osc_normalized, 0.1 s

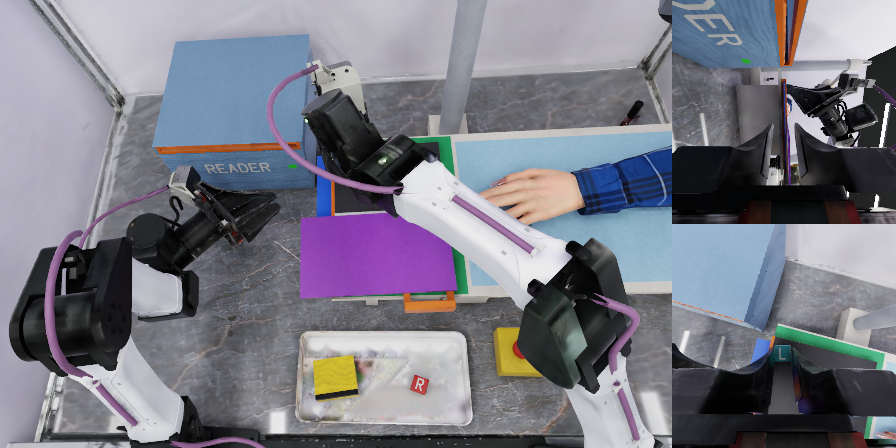R 449 81 169, 76 25 -60, 32 -95 0, 24. L 370 204 139, 71 -70 0, -1 0 100, 31. Camera -4 4 835, 43 11 -89, 6 -99 -10

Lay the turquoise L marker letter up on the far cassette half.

[0.000, -0.002, -0.004, -0.005, 0.002, 0.002, -0.56, 0.000, 0.000, 0.000, 0.000, 0.000, 0.000, 0.22]
